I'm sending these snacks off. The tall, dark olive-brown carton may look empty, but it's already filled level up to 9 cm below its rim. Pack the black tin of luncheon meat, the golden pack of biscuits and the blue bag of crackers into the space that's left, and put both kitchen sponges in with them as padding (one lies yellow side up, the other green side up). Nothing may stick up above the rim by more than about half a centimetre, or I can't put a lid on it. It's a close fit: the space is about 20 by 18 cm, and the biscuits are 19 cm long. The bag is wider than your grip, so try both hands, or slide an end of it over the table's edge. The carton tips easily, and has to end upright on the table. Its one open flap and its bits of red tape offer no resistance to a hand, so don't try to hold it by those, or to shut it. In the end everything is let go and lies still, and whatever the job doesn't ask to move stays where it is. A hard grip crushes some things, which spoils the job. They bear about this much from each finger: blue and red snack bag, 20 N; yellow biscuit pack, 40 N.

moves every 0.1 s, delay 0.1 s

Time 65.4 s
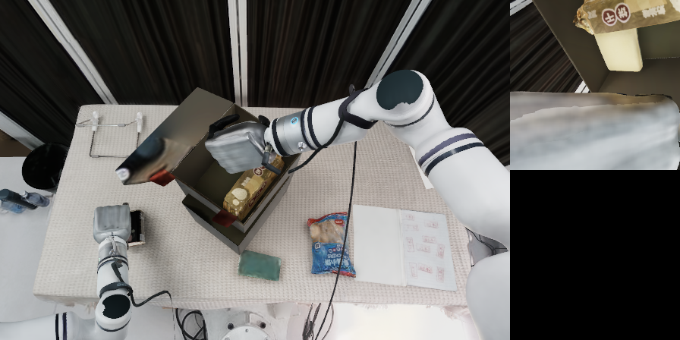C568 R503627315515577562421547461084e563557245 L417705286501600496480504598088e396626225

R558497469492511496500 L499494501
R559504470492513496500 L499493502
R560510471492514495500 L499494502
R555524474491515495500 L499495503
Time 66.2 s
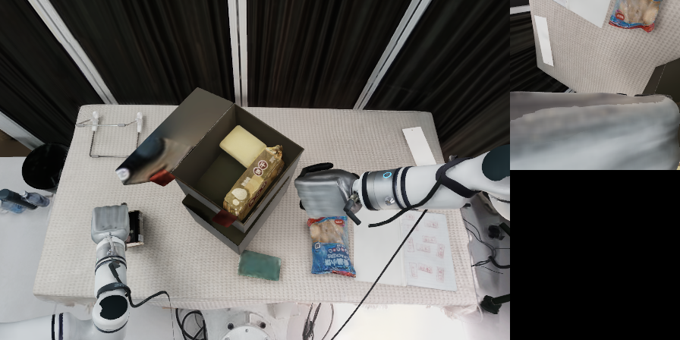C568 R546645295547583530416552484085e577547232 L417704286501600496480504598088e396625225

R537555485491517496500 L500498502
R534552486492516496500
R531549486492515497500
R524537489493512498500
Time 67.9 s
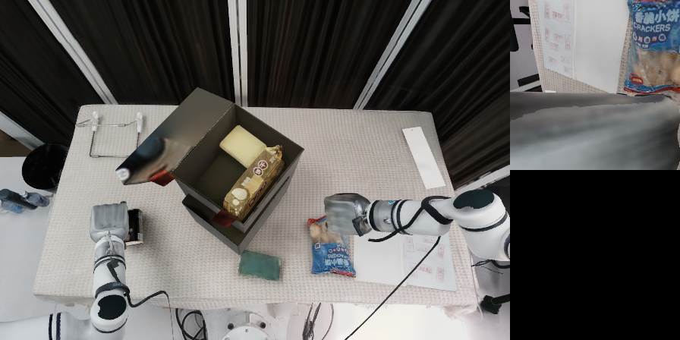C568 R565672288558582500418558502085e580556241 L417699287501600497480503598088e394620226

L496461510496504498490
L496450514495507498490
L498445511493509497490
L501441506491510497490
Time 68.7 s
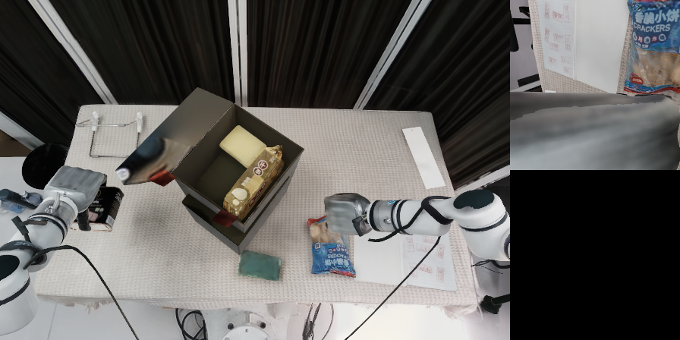C568 R565672288558582500418558502085e580556241 L419652288499596474509526596088e394564217

L528445493499510497490
L538451496502511497490
L543455498503511497490
L552467508505511498490
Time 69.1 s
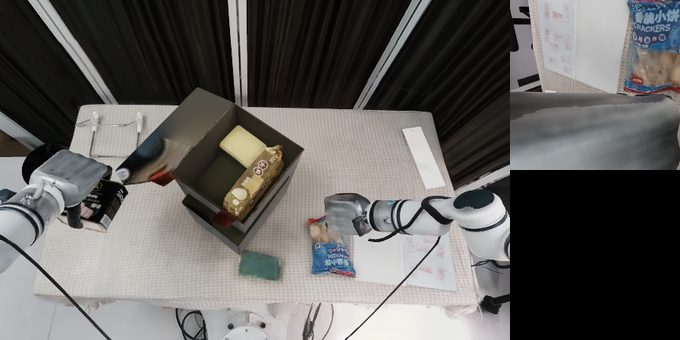C568 R565672288558582500418558502085e580556241 L434633287496597476526524594088e401551213

L558477519507510497490
L561488526508512498490
L560494528508512497490
L560499527507512498490e516520548
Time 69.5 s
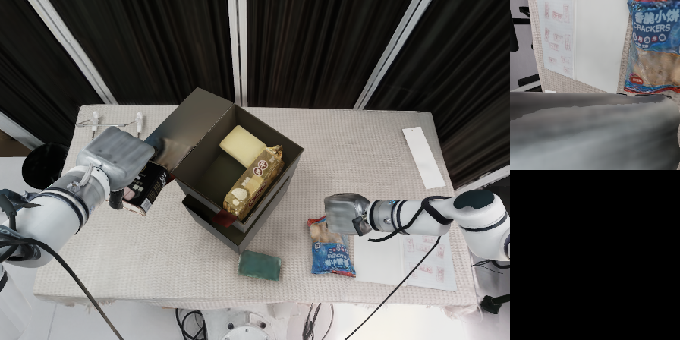C568 R565672288558582500418558502085e580556241 L455628296496599487540514591088e404554223

L558501526506511498490
L554502522505511499490
L549502518504510499490
L538502514503509498490
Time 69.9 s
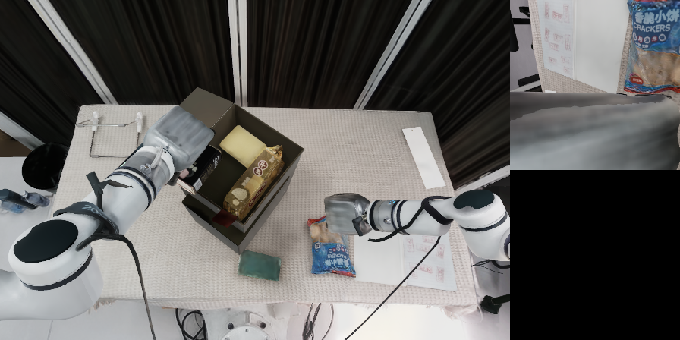C568 R565672288558582500418558502085e580556241 L477628306496600495553506584088e411561239

L529502511502508498490
L514502506501504499490
L505500501
hold
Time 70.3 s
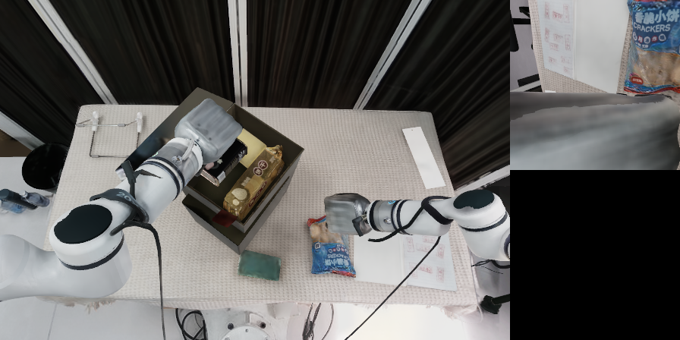C568 R565672288558582500418558502085e580556241 L484628309497600498559504581088e414564244

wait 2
L500504500
L500507500
L500508500
L500508500
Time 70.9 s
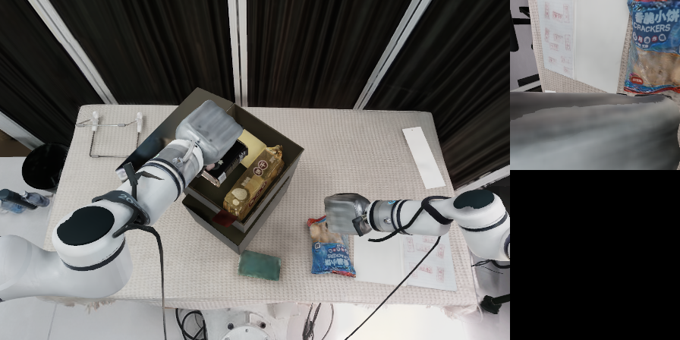C568 R565672288558582500418558502085e580556241 L485630309498600498559503580088e414565244

L499508501
L498509500
L498509500
L499509500
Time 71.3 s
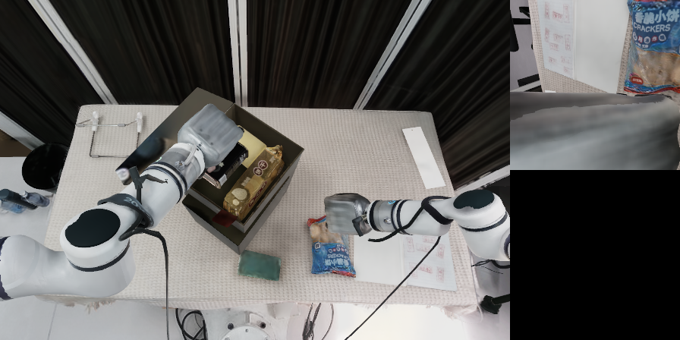C568 R565672288558582500418558502085e580556241 L485633309498600498559503580088e414567245

L499508501
L499508500
L499508500
L499509500
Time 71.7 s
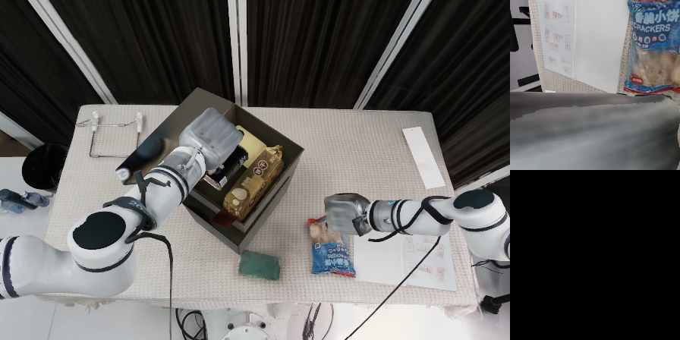C568 R565672288558582500418558502085e580556241 L485636309498600498559503580088e414569246

L499508500
L499508500
L499508500
L498509500
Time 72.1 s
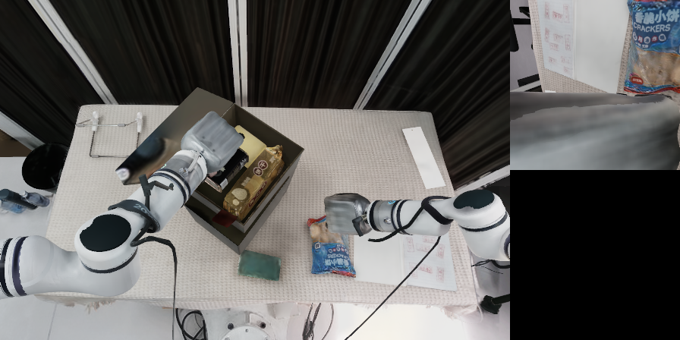C568 R565672288558582500418558502085e580556241 L485639309498600498559503580088e414571247

L499509500
L499508500
L499508500
L499509500
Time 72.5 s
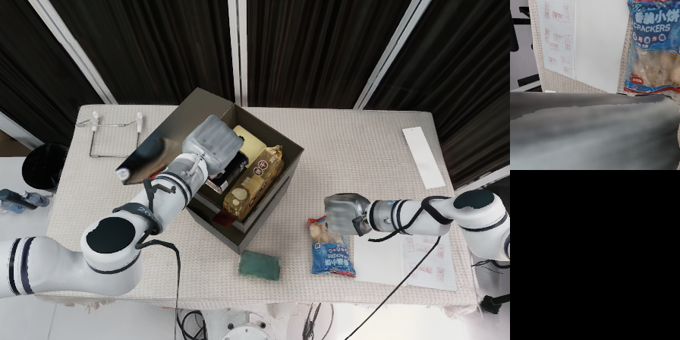C568 R565672288558582500418558502085e580556241 L485642309498600498559503580088e414574248

L499509500
L499508500
L499508500
L499508500
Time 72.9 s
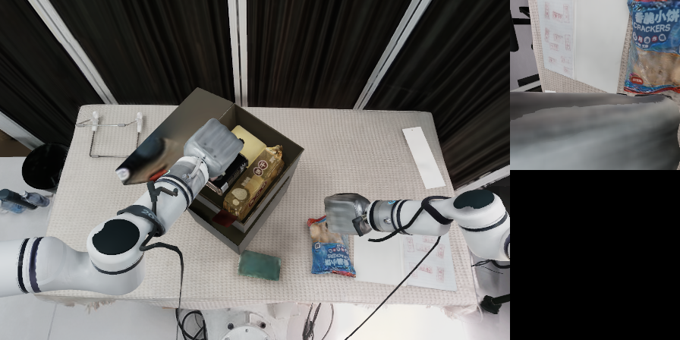C568 R565672288558582500418558502085e580556241 L485645309498600498559503580088e414576249

L499509499
L498507500
L499506499
L500507500
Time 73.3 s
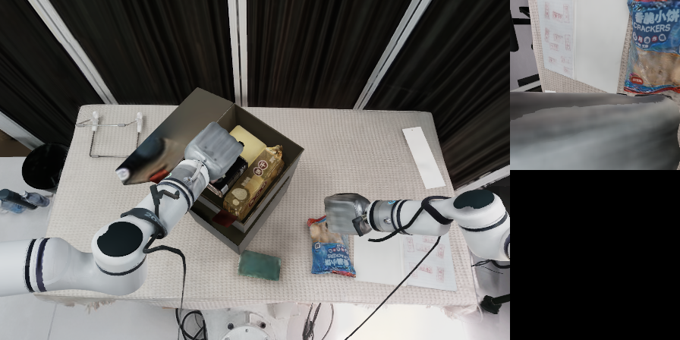C568 R565672288558582500418558502085e580556241 L485647309498600498559503580088e414579250

L500508499
L500509499
L500508500
L500508499
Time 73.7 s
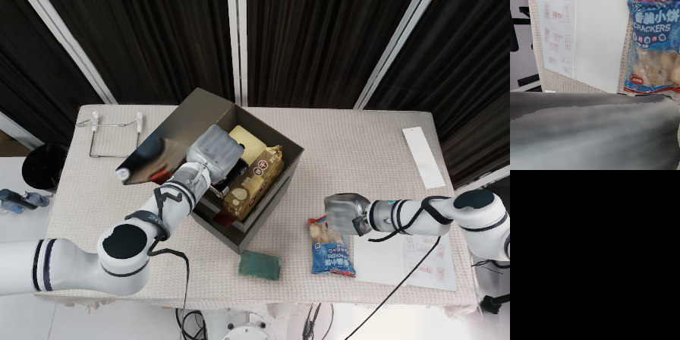C568 R565672288558582500418558502085e580556241 L485650308498600498560503580088e414581251

L499508500
L499507499
L501506498
L503506497
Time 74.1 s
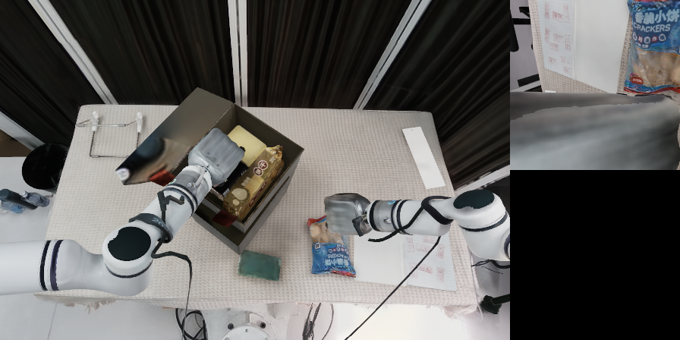C568 R565672288558582500418558502085e580556241 L485652308498600498559503581088e415583251

L505506496
L506505495
L505503497
L504502497
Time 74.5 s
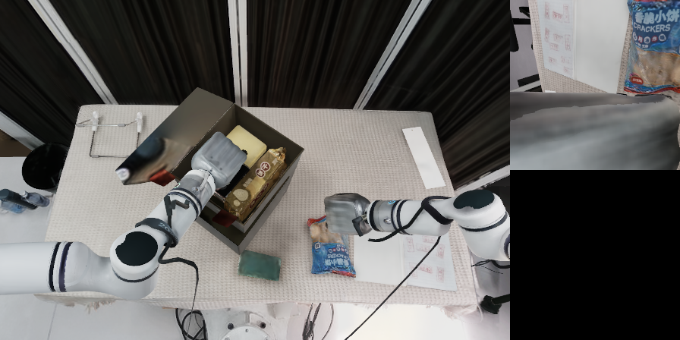C568 R565672288558582500418558502085e580556241 L487654307498600497559503581088e416585253

L506501496
L507501495
L503503497
L499505500
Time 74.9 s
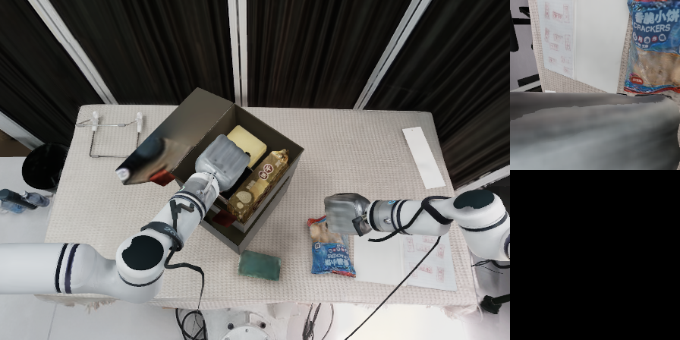C568 R565672288558582500418558502085e580556241 L488655306498600498559503581088e417585253

L499504501
L499502500
hold
hold
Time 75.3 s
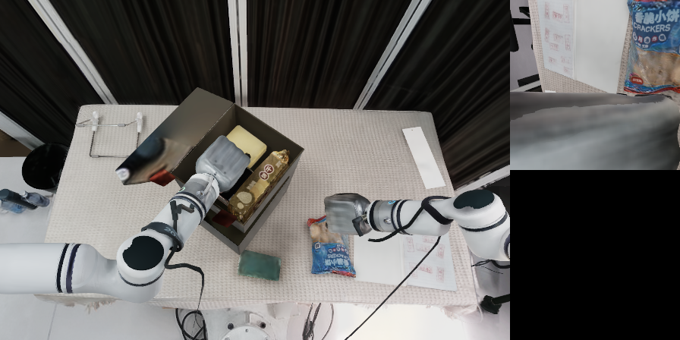C568 R565672288558582500418558502085e580556241 L488655306498600497559503581088e417586253

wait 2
L500501500500500500514
L501502501500500500513
L501502500500500500509
hold
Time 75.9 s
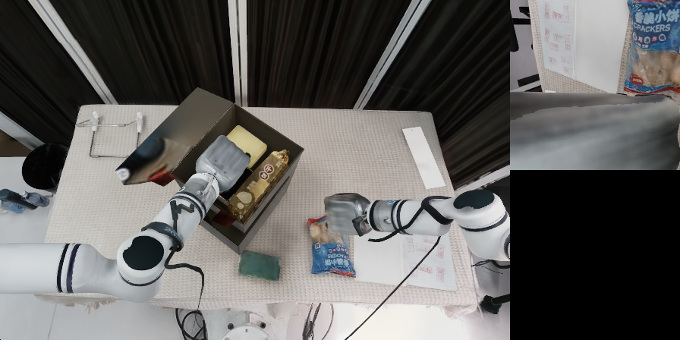C568 R565672288558582500418557502085e580556241 L488655307498600498559503580089e417586253

L500498499
L500494499
L500478499
L501466498
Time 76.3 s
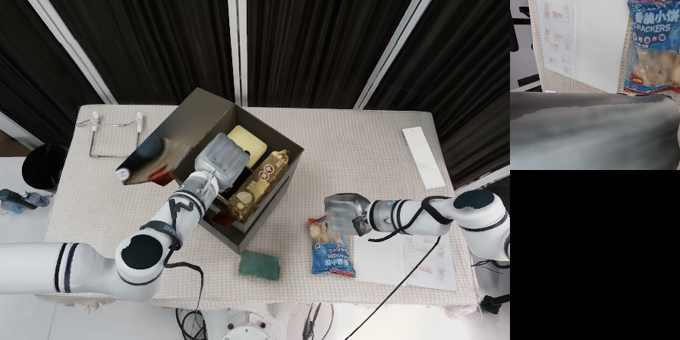C568 R565672288558582500418557502085e580556241 L487649307497600498559503581089e417580251

L502453499
L501449498
L520465480
L539485461500500500500
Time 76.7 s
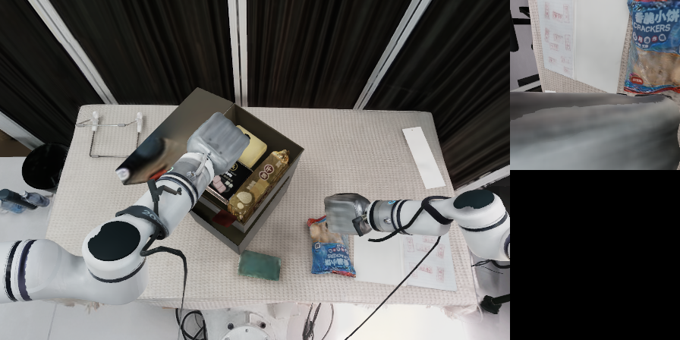C568 R565672288558582500418557502085e580556241 L490632305498600499558502582089e421569249

L548502451500502503500
L546507453501500504500
L541520452499498505500
L537529453498497506500
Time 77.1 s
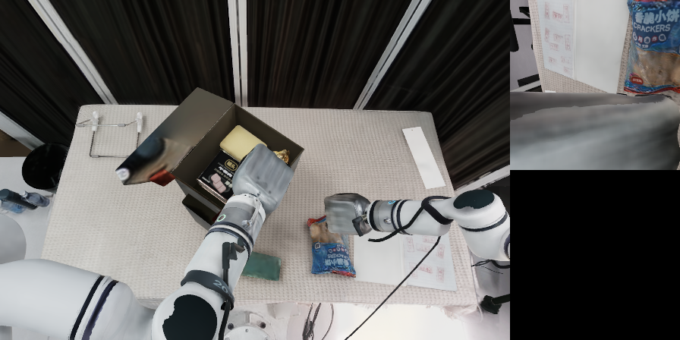C568 R565672288558582500418557502085e580556241 L510635286496600499558503582089e444568253

L526544461496496507500
L517555467496495507500
L506562475495493507500
L503564479494494506500
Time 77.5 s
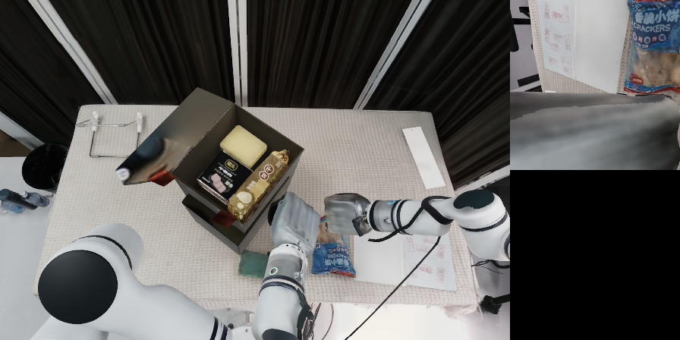C568 R565672288558582500418557502085e580556241 L520658271489599491549514586089e470581251

L498565483495493504500
L497565483496493503500
L497561485497495503500
L499556486497495502500
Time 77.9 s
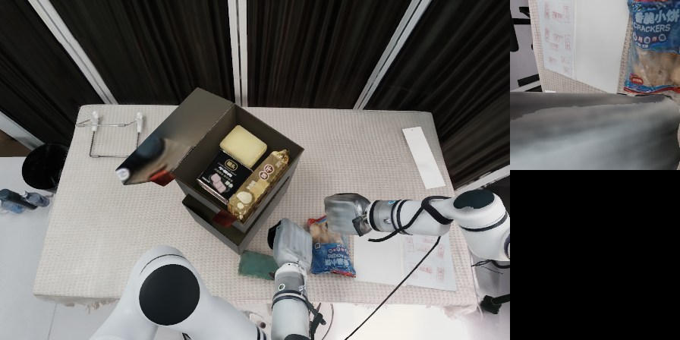C568 R565672288558582500418557502085e580556241 L521679268490598485540517590089e479594249

L500500500500500500500
L500500500500500500500
L501476507502501498500
L500483508
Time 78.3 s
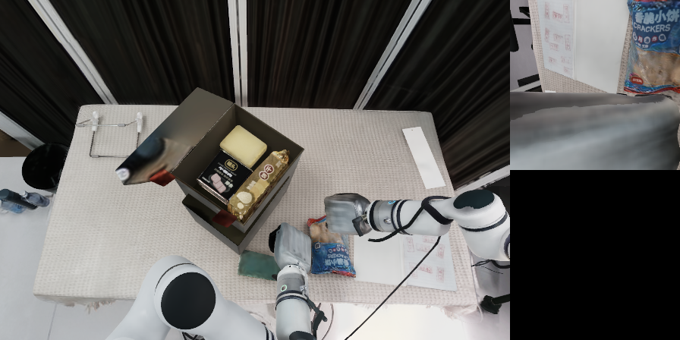C568 R565672288558582500418557502085e580556241 L522682268492599485538517591089e480597248

L499487504
L494485501
L496490503e498493501
L497500498
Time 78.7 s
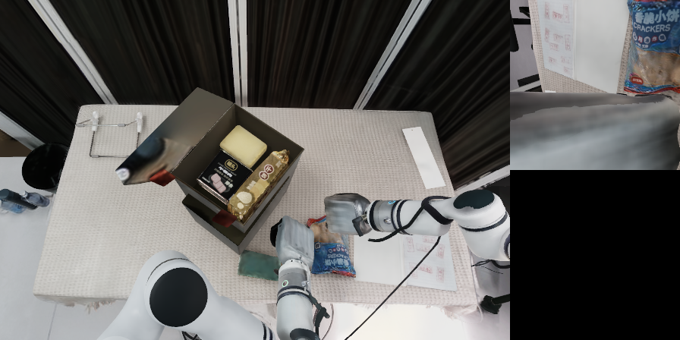C568 R565672288558582500418557502085e580556241 L522677270492599486538516591089e479594249

L497502498
L498501498
L498501498
L496504498500500501491
L495505498499500501491
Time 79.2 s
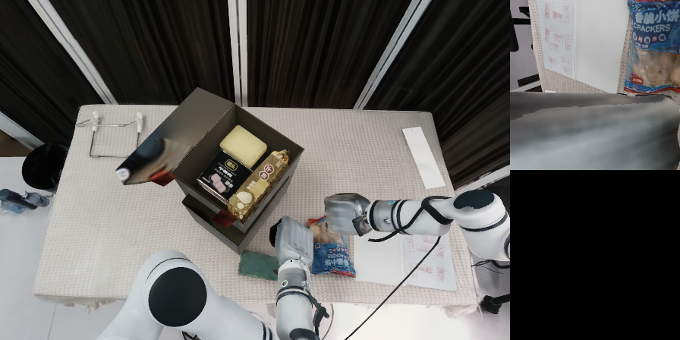C568 R565672288558582500418557502085e580556241 L521678269492599486538516591088e479594249

L494506498
L493506498
L493506498499500501500
L493506498
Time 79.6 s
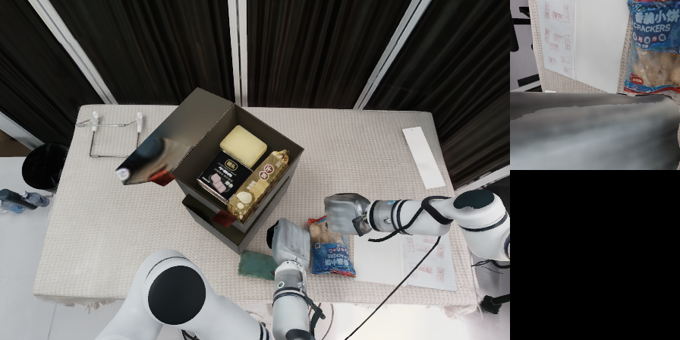C568 R565672288558582500418557502085e580556241 L520679269492599485538517591086e478595250

L491507497
L500500500500500500500
hold
L500500500
L501500500
hold
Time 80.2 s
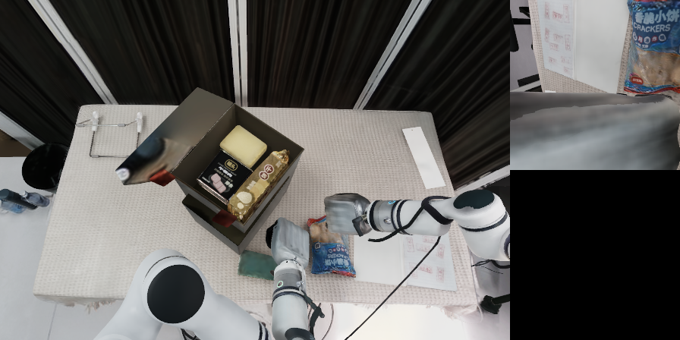C568 R565672288558582500418557502085e581557241 L520679269492599485537517591086e478594250

hold
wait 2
R505502495502495502500 L501486501495500501500
R511504491504491504500 L501471503490500503500
R507508485504488507500 L501452509489498503500
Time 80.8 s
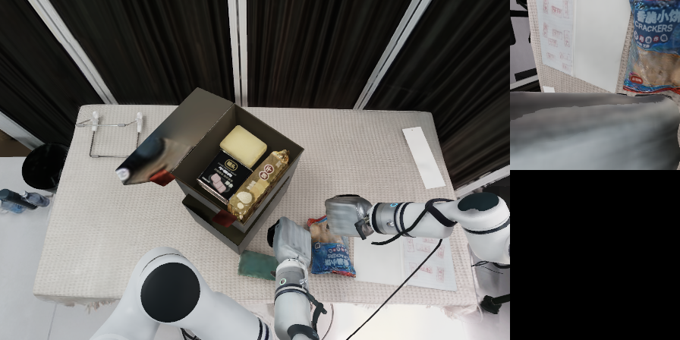C568 R567673286555583507417556497085e585558240 L520673270489597479538524589086e476589251

R497510484505484509500 L500442509488498503500
R484512481505482510500 L498437512491498501500
R475515479505481510500 L497437513494498500500
R465517477504481511500 L488439517498499500500
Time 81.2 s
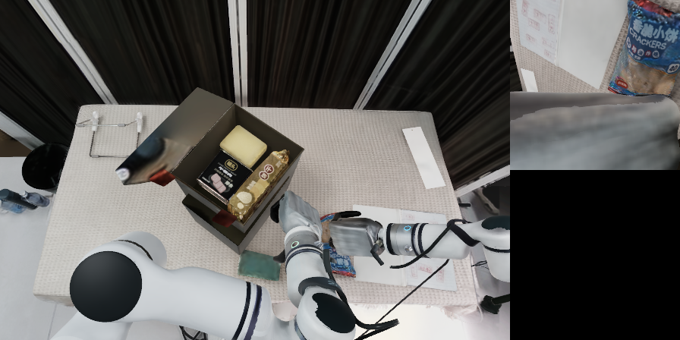C568 R560679279537588530414544476085e595567238 L519645275484593466536537585086e466574251

R461517476503481511500 L482441520
R459516477502480511500 L465453522501500499500
R459516479502480511500 L453464522501501498500
R461515480501480511500 L440479519502501499500e436494506
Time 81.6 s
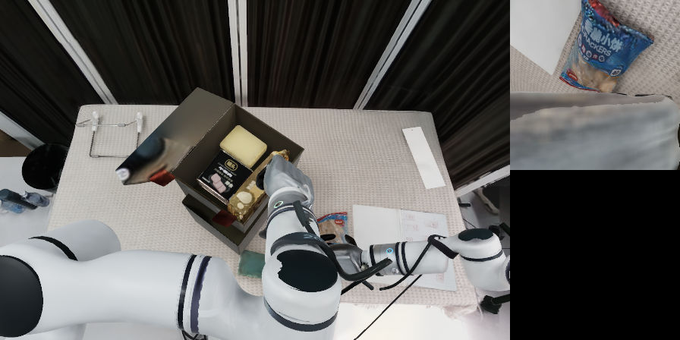C568 R546685271516590540417534456085e597577242 L506628283484593467539536585086e452566251

R463515480500480511500 L436488515504501497500e430500502
R466514482500480510500 L432495511504501498500
R468513483500480510500 L432497509504501498500
R471511484500481510500 L432500505503501498500
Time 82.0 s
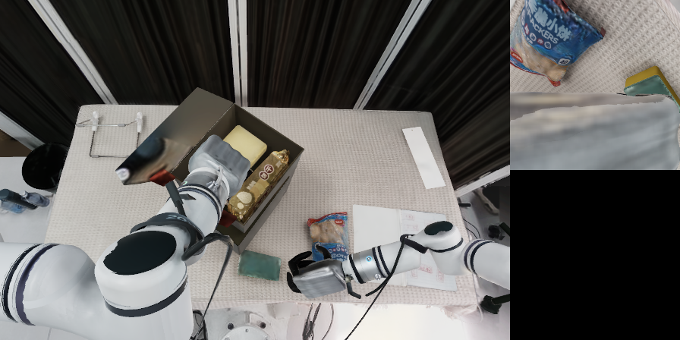C568 R532690264491591541429523433085e593590248 L480625287486595473543530585086e424565247

R474510485499482509500 L432501504503501498500
R476509486499486507500 L434501502503501498500
R478509487499489505500 L435501500502501498500
R487505492499494503500e483509508 L449501499
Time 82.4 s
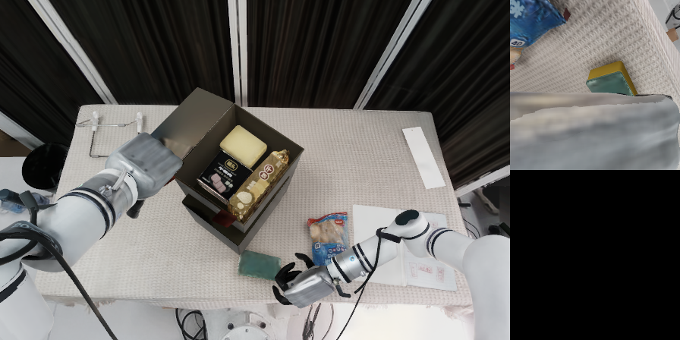C568 R523694258474590536442515420086e587601251 L453625288486597479547526584086e399568232

R495501498e488500506 L462501499500499498500
L481501499
L493501499
hold
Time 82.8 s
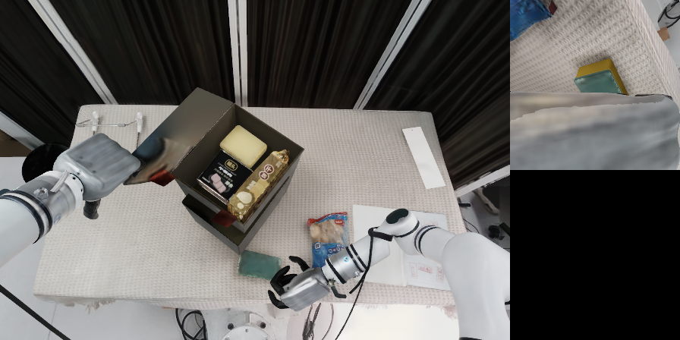C568 R522695258472589535443514419086e583603253 L443625287488597479547525585086e390572221

hold
hold
R488503506
R477505513
R472509515
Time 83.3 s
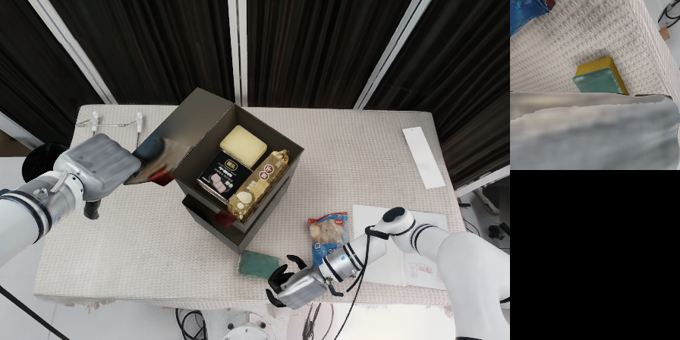C568 R518696260473589535443515419086e580605254 L443625287488597479547525585086e390572221

R475512513
R483509507
R489510504
R493512504
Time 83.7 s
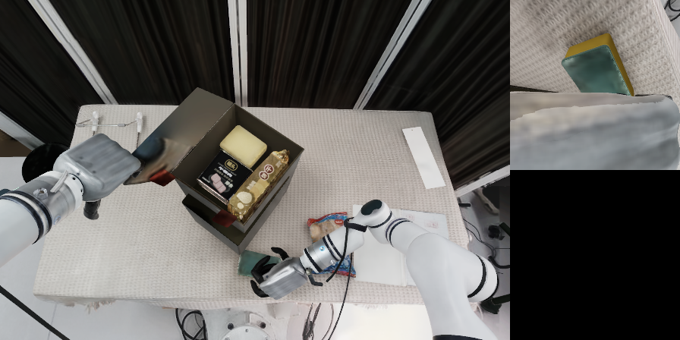C568 R510701264472589536444515419086e573612254 L443625287488597478547525585086e390572221

R494512502
R496507501
R498507500
R499507500
